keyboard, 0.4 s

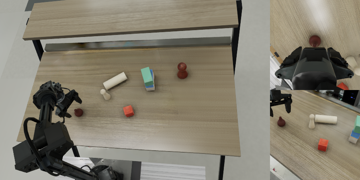R -375 694 272, -1 100 -2, 53 2 85, 50. Camera 766, -19 89 41, 98 21 0

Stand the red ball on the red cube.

> a1 f8 w1
